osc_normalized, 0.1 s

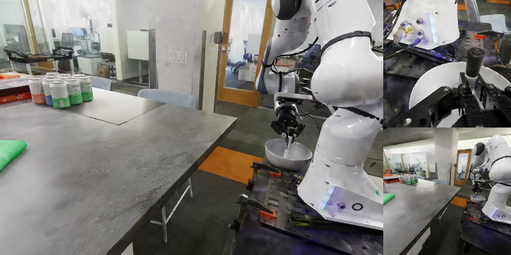R 112 -238 -10, -21 92 -34, 98 22 0, 15. Camera 151 626 355, 37 -84 -40, -91 -42 5

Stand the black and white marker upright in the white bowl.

[0.000, 0.000, 0.000, 0.000, 0.000, 0.000, 0.99]
